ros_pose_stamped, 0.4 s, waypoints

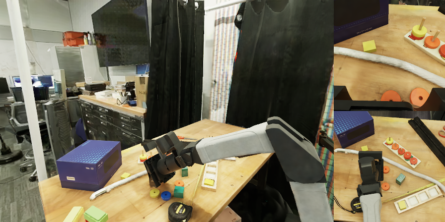R 507 103 12, 79 6 -61, 7 -100 0, 46. Camera 66 440 447, 71 -66 -25, -69 -73 -4
pose: {position: {x: 0.5072, y: 0.1034, z: 0.0124}, orientation: {x: -0.896, y: -0.030, z: -0.444, w: 0.017}}
gripper: {position: 0.0459}

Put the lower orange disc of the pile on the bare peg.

pose: {position: {x: 0.5091, y: 0.1017, z: 0.0134}, orientation: {x: -0.894, y: -0.027, z: -0.446, w: 0.014}}
gripper: {position: 0.0461}
